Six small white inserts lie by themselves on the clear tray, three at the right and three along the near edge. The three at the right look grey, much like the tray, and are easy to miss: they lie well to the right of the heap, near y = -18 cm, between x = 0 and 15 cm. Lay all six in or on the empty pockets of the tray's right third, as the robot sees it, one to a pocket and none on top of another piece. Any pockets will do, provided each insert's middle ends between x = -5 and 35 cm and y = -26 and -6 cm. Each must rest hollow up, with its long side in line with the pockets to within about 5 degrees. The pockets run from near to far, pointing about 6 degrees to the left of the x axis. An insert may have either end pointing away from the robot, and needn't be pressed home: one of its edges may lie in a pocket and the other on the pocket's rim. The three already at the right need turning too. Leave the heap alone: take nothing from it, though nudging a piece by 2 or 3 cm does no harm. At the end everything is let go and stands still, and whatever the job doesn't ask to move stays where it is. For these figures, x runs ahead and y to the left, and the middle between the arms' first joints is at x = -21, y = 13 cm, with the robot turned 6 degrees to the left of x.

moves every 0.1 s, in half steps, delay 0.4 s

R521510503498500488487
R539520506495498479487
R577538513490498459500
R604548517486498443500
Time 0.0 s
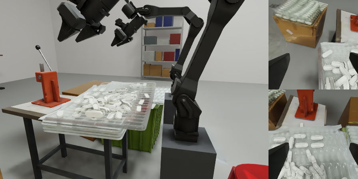C515 R473495478427566518525501597087 L451496376427566517521498598087

R620554521485498436500
R620554521485496436500
R589540515489496451500
R562526509493498467500
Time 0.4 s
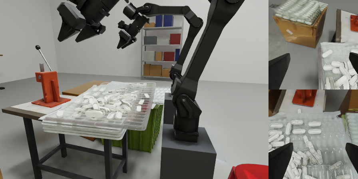C515 R484500481442580515525500597074 L451496376427566517521498598086

R527512504498500484500
R508504503
hold
hold
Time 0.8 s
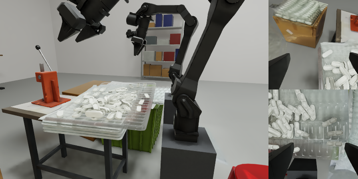C515 R504509484477597505522500598073 L451496376427566517521498598086

hold
R498504500500494500465
R499508504502488500465
R499518508503474495479
R500526512505464491500
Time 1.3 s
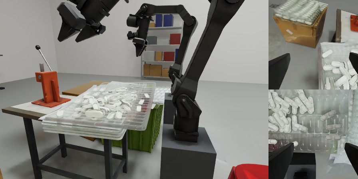C515 R507510485482598505523500597073 L451496376427566517521498598086

R499540518506448487505
R499548522508436485500
R499552524508428485500
R500554526510426482500
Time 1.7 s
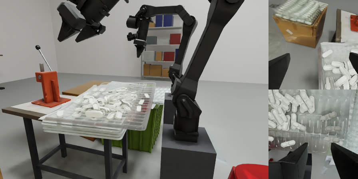C515 R507512486483598503510498599036 L451496376427566517521498598086

R500556526510426482500
R498556529510424482500
R500556528510424482500
R500554528510424482500
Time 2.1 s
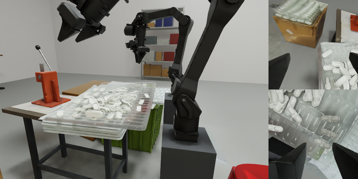C515 R507522489491600501466496594037 L451496376427566517521498598086

R500552526510428484500
R499550524508430485500
R499542522508442487500
R501534518506454489500
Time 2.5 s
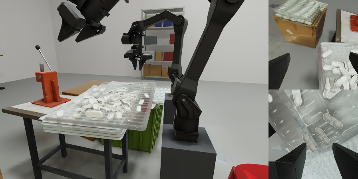C515 R508533495502600504422499563037 L451496376427566517521498598086

R500522512503470493500
R499514506501480496500
R501506504502490498500
hold
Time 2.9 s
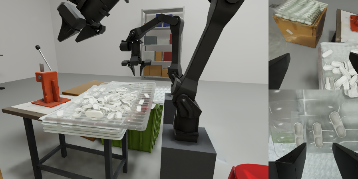C515 R508542500508599511403505523037 L451496376427566517521498598086

hold
hold
hold
R500512502
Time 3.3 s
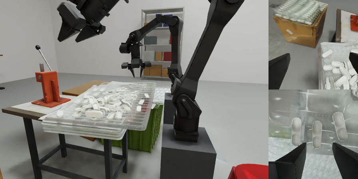C515 R508545501509599513401507511037 L451496376427566517521498598086

R503524506
R503530510
R501518506
R503518506
R503524506
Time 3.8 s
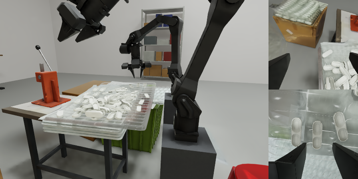C515 R509546501508599513401507511037 L451496376427566517521498598086

R503528508
R501518506
R501516504
R503520504
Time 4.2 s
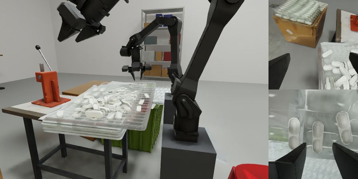C515 R509551503508599513401507511037 L451496376427566517521498598086

R503520504
R502518502
R502516502
R502510502500500500476
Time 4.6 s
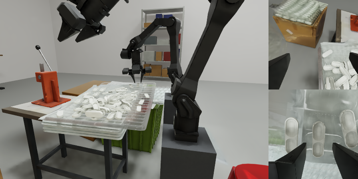C515 R509555504508599513401507511037 L451496376427566517521498598086

R500504500500500500476
R500500500500500502488
hold
hold
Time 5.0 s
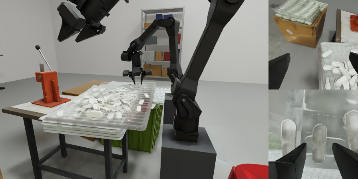C515 R510558504508599513401507511031 L451496376427566517521498598086

hold
R500494498
R498484498
R497468496
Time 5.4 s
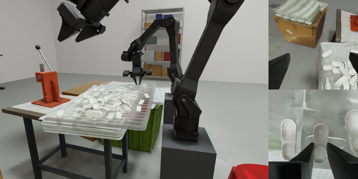C515 R510558505508599514401506511016 L451496376427566517521498598086

R495456495
R497470494
R500490498
hold
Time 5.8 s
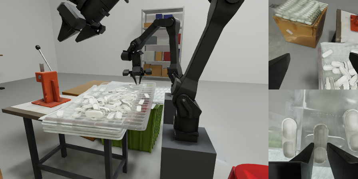C515 R510556504508599514401506511016 L451496376427566517521498598086

hold
hold
hold
R502498498500506500500
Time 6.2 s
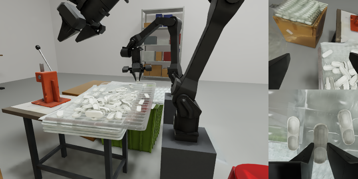C515 R509551503508599514401507511016 L451496376427566517521498598086

R503496495500512500500
R507492491501526504500
R510494486501536506500
R515498480503552508500
R519500477503564508500
R521502475503572510500
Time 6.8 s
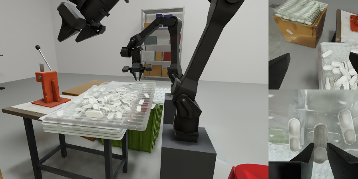C515 R510551503509599513402506517016 L451496376427566517521498598086

R520502473501574510500
R522502471501574510500
R520502473503574510500
R522502473503576510500
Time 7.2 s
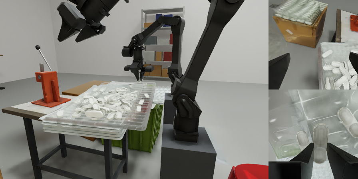C515 R512550498509599513415501552016 L451496376427566517521498598086

R522502473503576510500
R520502473503572510500
R520502473503568510500
R517512477501558508500
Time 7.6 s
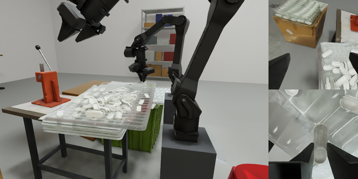C515 R516551492509599512452494588016 L451496376427566517521498598086

R514520484501548508500
R508528489501530504500
R503528493500518502500
R501524496500508502500
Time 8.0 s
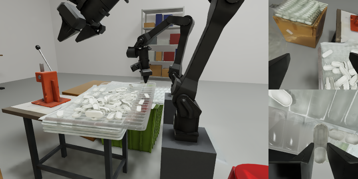C515 R519551488508599511500489599016 L451496376427566517521498598086

R500522498
R500516500
R500512502
R498506500
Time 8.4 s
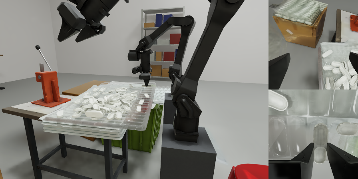C515 R520556486508599511519488597016 L451496376427566517521498598086

hold
hold
hold
hold
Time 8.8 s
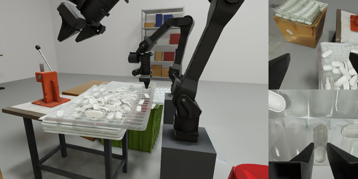C515 R520559486507599511520488597016 L451496376427566517521498598086

R502500500500500500511
R500500502500500500511
R500480500500500500507
R500458500
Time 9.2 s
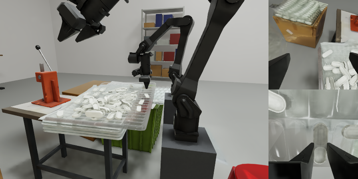C515 R520559485507599511520488597016 L451496376427566517521498598086

R498450502500494500512
R499454504500488498512
R497462510499470496505
R496466515499456494500
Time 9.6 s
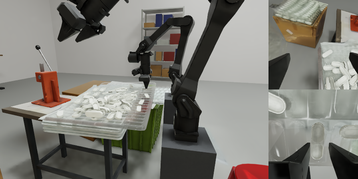C515 R520557486507599511520488597026 L451496376427566517521498598086

R495472519499438492500
R495478523499428492500
R494488527499424490500
R494494527496422488500
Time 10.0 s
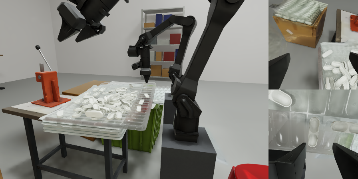C515 R520549486508599511506489599037 L451496376427566517521498598086

R494496525496422488500
R494496525499420490500
R494496525499422490500
R494496527499424490500
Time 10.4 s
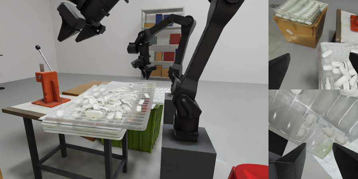C515 R520545491508599512458493591037 L451496376427566517521498598086

R495496521499434490500
R497496519499446492500
R498498512499464494500
R499500508499478496500
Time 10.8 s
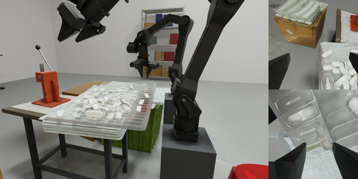C515 R519544496508599513417500555037 L451496376427566517521498598086

R498500502500490500500
hold
hold
hold
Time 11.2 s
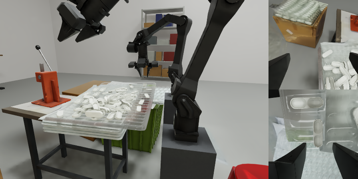C515 R519544499508599513403505524037 L451496376427566517521498598086

hold
R500510502
R503522506
R503530506500498498500
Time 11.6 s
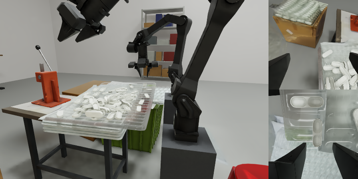C515 R519544499508599514403505522037 L451496376427566517521498598086

R501520504
R500520502
R501524506
R503530506
R503522504
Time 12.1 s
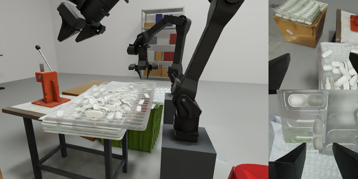C515 R520548500508599514403505522037 L451496376427566517521498598086

R502518502502500500500
R501518504
R501520504
R501516504
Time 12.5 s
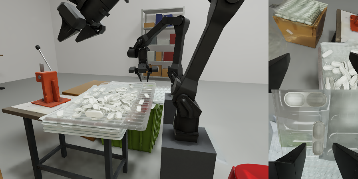C515 R520553501508599514402505522037 L451496376427566517521498598086

R502516502
R502510502500500498476
R502504500500500498476
R500500500500500500488
